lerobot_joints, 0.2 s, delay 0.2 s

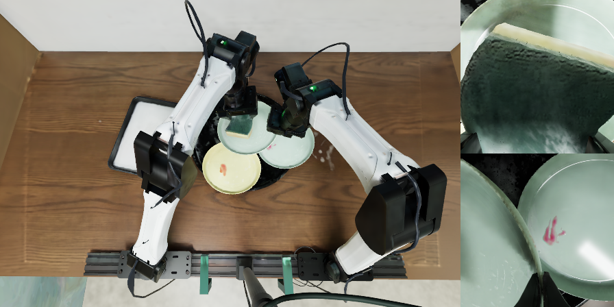R joints 20 107 87 -58 -4 35, 369 -94 130, 15 12 -98, -21 -97 -15, 4. L joints -27 133 134 -89 12 -27, 395 12 164, -6 -20 -98, 1 -98 20, 54. Camera 64 37 789, 33 1 -94, 1 -100 -1
{"right_j1.pos": 20.3, "right_j2.pos": 107.2, "right_j3.pos": 86.9, "right_j4.pos": -58.4, "right_j5.pos": -3.7, "right_j6.pos": 35.3, "right_grip.pos": 4, "left_j1.pos": -26.8, "left_j2.pos": 133.3, "left_j3.pos": 134.4, "left_j4.pos": -88.6, "left_j5.pos": 12.1, "left_j6.pos": -26.8, "left_grip.pos": 58}

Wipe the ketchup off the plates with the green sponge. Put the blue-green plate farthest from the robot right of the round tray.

{"right_j1.pos": 20.3, "right_j2.pos": 107.2, "right_j3.pos": 86.9, "right_j4.pos": -58.4, "right_j5.pos": -3.7, "right_j6.pos": 35.3, "right_grip.pos": 0, "left_j1.pos": -27.6, "left_j2.pos": 132.0, "left_j3.pos": 128.1, "left_j4.pos": -83.1, "left_j5.pos": 12.0, "left_j6.pos": -27.6, "left_grip.pos": 14}
